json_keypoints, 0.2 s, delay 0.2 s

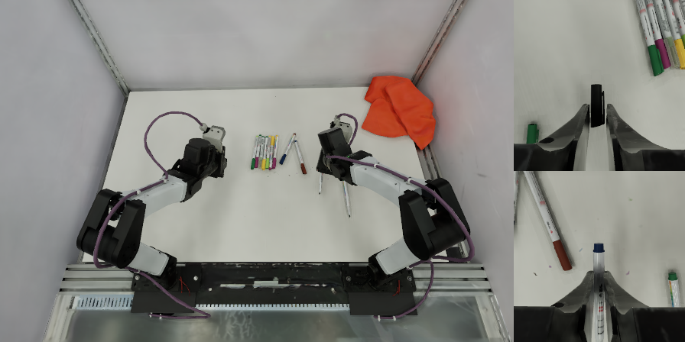R 349 -177 71, 66 0 -75, -17 -97 -15, 9. L 358 158 75, 76 -31 -58, -33 -94 8, 12. Camera -165 10 949, 49 3 -87, 1 -100 -3
{"right": {"points": [270.2, -175.9, 161.1, 351.7, -162.2, 72.8, 346.5, -190.8, 68.5]}, "left": {"points": [267.6, 195.5, 144.5, 353.0, 142.9, 76.7, 363.6, 173.0, 74.2]}}

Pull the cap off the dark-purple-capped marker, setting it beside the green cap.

{"right": {"points": [247.0, -204.8, 151.4, 319.3, -195.5, 55.5, 318.3, -215.5, 55.0]}, "left": {"points": [298.4, 249.3, 124.7, 386.8, 203.1, 57.3, 393.9, 221.8, 56.8]}}
